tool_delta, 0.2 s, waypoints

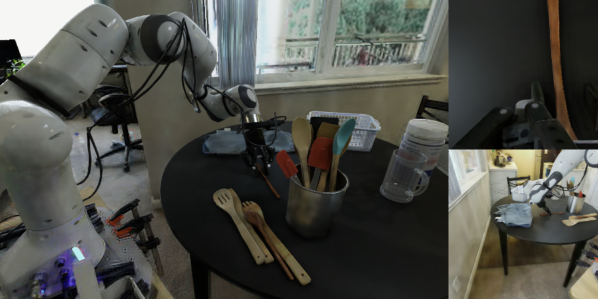R 130 500 768, 17 74 -65, -97 -1 -26, 36. Camera 514, -1 46 89, 100 2 0

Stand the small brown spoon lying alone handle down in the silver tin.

R500500500500500500497
